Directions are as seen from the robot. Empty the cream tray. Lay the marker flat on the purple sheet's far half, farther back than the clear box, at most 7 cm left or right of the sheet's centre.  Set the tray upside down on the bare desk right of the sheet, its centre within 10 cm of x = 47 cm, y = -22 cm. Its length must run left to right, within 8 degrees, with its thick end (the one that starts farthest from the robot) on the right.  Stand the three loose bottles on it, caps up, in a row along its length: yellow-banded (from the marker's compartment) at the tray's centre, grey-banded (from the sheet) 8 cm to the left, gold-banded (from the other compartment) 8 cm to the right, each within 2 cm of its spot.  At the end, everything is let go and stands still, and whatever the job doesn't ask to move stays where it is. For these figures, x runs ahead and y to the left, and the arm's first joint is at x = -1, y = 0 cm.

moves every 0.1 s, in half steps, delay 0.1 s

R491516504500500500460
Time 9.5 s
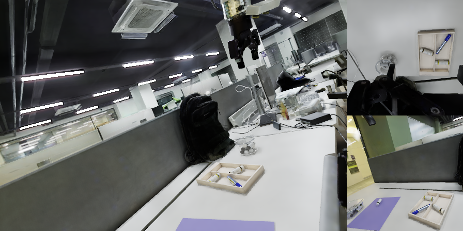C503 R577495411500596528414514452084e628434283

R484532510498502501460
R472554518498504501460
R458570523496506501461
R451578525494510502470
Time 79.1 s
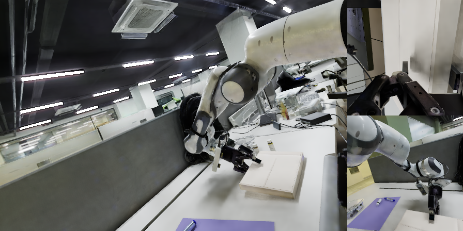C503 R561601438561555444460583539051e561503385

R469508516514504521500
R470504512511506520500
R472502505511506520500
R476502502509508518500
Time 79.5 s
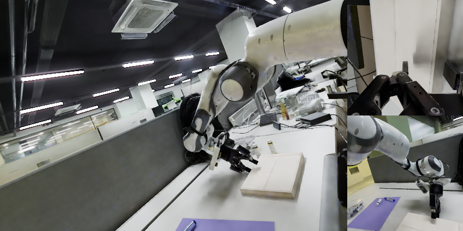C503 R558602442559562448455579543051e562502385

R475500500509506518500
R478500495508506516500
R482500492505506513500
R486498487503506512500
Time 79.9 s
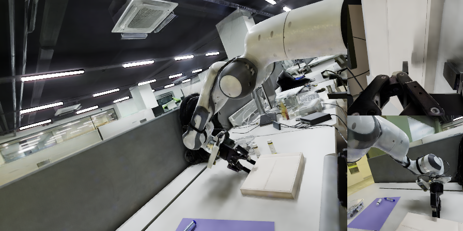C503 R556602445556566450452575546051e562499385

R488500485503506510500
R490502484501506510500
R490502484500506508500
R495500483500506506500
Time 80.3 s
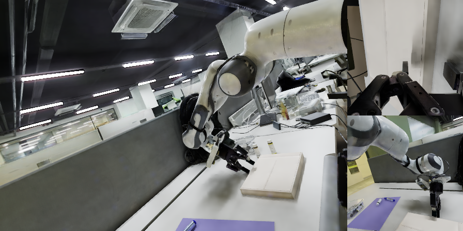C503 R554602445554568451451573548051e562497385

R504502483499504502500
R510508481
R513512480
R511512485
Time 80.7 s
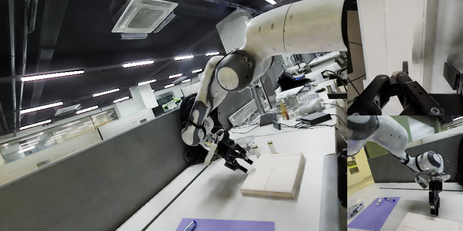C503 R553601444551570450450571549051e562494385

R506510492
hold
R499498504
R498498507
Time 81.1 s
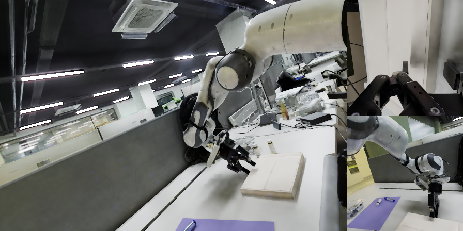C503 R554602442551569449450572548051e562493385

R498498507
R498498507
R500498506
R499500504
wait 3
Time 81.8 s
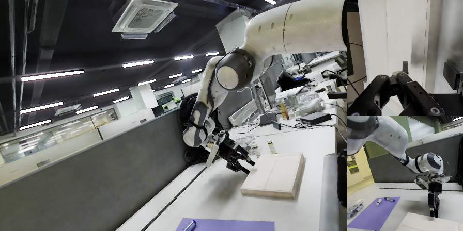C503 R554602443551570450450572549051e562493385

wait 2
R499484504
R496464507
R503448520503490505500
R514438531509480510500
R528438538513466517500
R541444537516458523500
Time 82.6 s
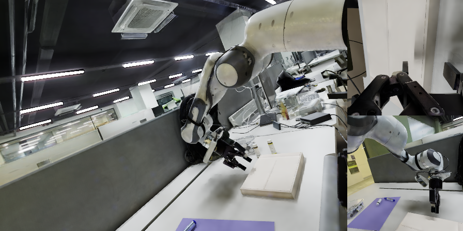C503 R553597447551573454446568549051e563489384

R548450527515452527500
R554454517513450528500
R557458512511448528500
R556460510510448530500
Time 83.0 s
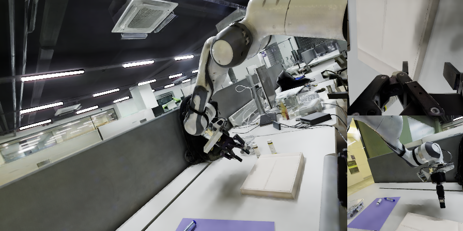C503 R557592457548583473429556543051e565475381

R556462510509448533500
R554464511507448533500
R552464511505448534500
R548466510505448534500
